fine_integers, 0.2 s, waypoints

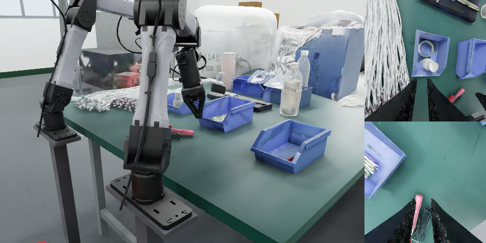R 323 -82 83, 14 -18 -97, -71 -70 3, 28. L 461 242 157, 33 -27 -90, 5 -95 31, 21. Camera -289 -683 357, 63 70 -33, 74 -67 0
32331,-8166,8273,27781,-11597,3039,2792,46098,24184,15720,27996,1494,4645,2092

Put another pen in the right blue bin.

30596,-5234,8470,27421,-12998,2409,2894,46071,24186,15738,27997,1494,4642,2168
